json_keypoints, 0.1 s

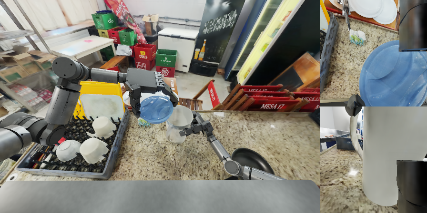R 391 -139 168, -17 93 -31, -72 11 69, 130, tips -99 2 163, -193 -155 134, -166 -174 138, -51 -80 42, -35 -101 42. L 392 54 358, -12 12 -99, 73 -66 -17, 134, tips -103 11 160, -189 171 120, -159 188 130, -47 84 40, -28 103 41. Base. Camera 35 1 744, 68 -1 -73, 0 -100 1
{"right": {"points": [410.8, -251.4, 205.8, 444.5, -147.2, 116.2, 337.3, -131.3, 219.7], "thumb": [-99.4, 1.9, 162.9], "index": [-192.6, -154.7, 134.4], "middle": [-165.9, -174.4, 138.5], "ring": [-51.3, -80.0, 42.5], "little": [-34.7, -101.3, 41.6]}, "left": {"points": [406.7, 40.2, 476.3, 448.5, 2.9, 345.1, 335.9, 105.3, 370.9], "thumb": [-103.4, 11.4, 159.6], "index": [-188.5, 171.1, 120.3], "middle": [-159.2, 188.1, 129.7], "ring": [-46.7, 83.5, 40.5], "little": [-28.3, 103.4, 41.1]}, "base": [0.0, 0.0, 0.000]}

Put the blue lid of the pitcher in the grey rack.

{"right": {"points": [414.3, -256.7, 203.9, 444.8, -151.7, 118.1, 344.4, -137.0, 214.9], "thumb": [-99.1, 1.5, 162.8], "index": [-193.5, -155.5, 134.6], "middle": [-166.2, -174.6, 138.1], "ring": [-51.5, -80.1, 42.1], "little": [-34.8, -101.4, 41.5]}, "left": {"points": [406.6, 40.2, 476.6, 445.1, 6.0, 346.2, 339.4, 102.1, 370.3], "thumb": [-103.3, 11.5, 159.5], "index": [-188.8, 171.4, 120.5], "middle": [-159.4, 188.4, 129.3], "ring": [-46.7, 83.6, 40.3]}, "base": [0.0, 0.0, -0.001]}
